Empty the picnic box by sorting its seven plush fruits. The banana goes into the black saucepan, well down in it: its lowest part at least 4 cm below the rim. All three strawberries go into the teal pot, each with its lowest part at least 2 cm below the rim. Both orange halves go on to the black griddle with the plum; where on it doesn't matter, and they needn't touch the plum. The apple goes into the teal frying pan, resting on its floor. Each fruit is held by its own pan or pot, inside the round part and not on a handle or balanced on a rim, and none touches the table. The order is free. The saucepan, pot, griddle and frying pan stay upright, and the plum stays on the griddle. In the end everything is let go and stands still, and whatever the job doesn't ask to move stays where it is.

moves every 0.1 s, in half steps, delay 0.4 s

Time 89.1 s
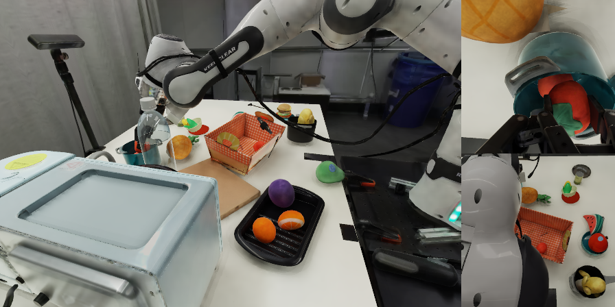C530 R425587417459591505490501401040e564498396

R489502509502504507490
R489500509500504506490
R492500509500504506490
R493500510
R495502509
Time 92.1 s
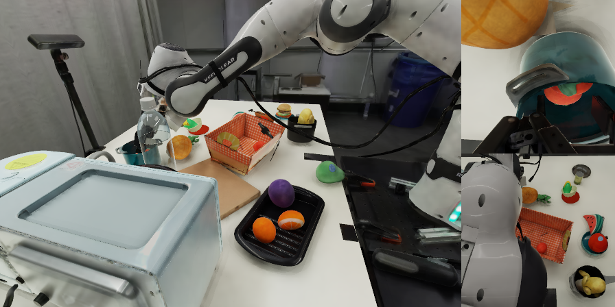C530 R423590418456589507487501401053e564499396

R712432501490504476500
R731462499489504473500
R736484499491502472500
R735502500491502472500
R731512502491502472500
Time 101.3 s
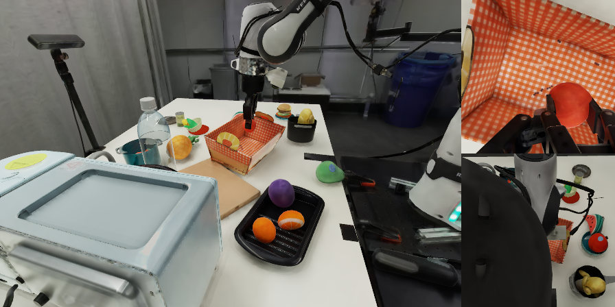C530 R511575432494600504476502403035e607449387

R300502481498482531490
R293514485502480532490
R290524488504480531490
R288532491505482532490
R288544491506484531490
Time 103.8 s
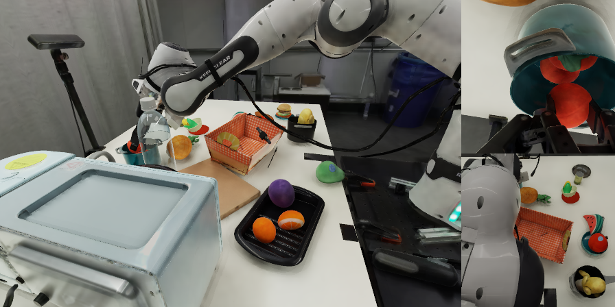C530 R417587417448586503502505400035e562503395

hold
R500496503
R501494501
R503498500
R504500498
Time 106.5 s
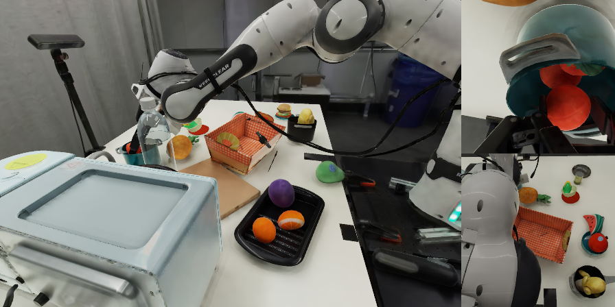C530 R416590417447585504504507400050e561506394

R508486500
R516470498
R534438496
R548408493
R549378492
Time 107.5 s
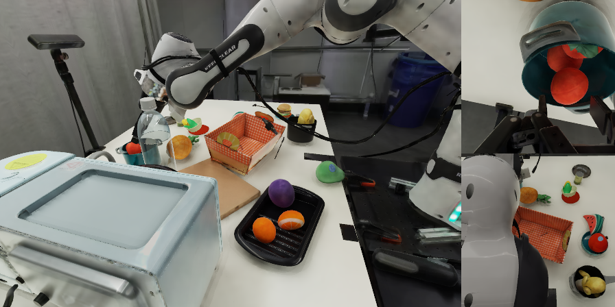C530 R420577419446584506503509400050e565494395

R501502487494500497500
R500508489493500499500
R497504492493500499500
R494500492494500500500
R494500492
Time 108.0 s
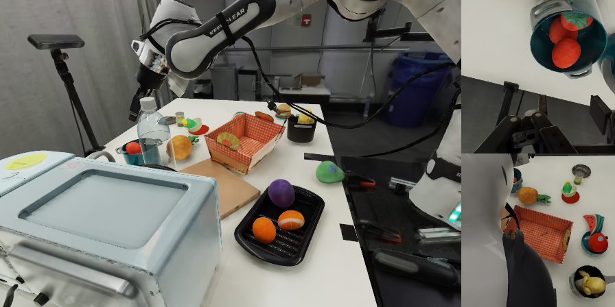C530 R423561418446584507503510401050e570483394

R494500494
R494500497
R494500500
R494500503
R494500503
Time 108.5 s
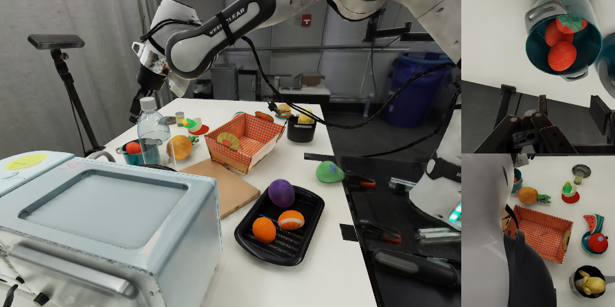C530 R423562417447585505503508400050e570483394

R494500503
R493502502
R494502500
R497502500
hold
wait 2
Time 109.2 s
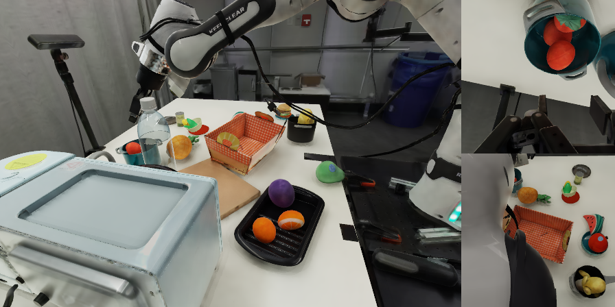C530 R423562417447585504503507400050e570483395

hold
hold
hold
hold
hold
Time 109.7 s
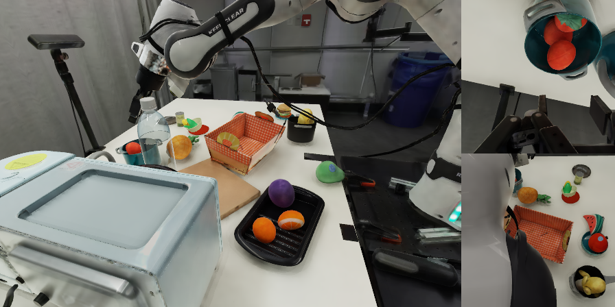C530 R423562417447585504504507400050e570484395

hold
hold
hold
hold
hold
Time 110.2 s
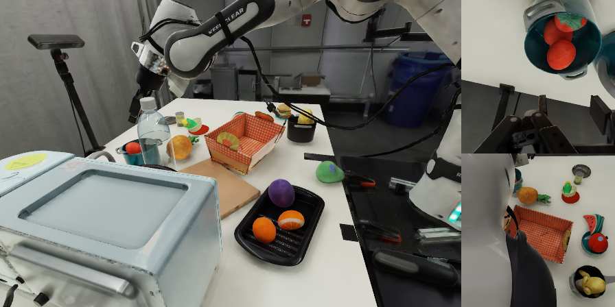C530 R423562417447585504504507400050e570484395

hold
hold
hold
hold
hold
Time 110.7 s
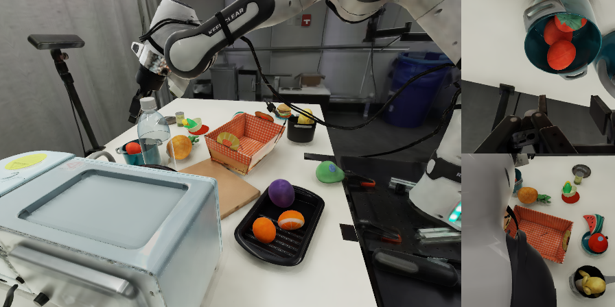C530 R423562417447585504504507400050e570484395

done
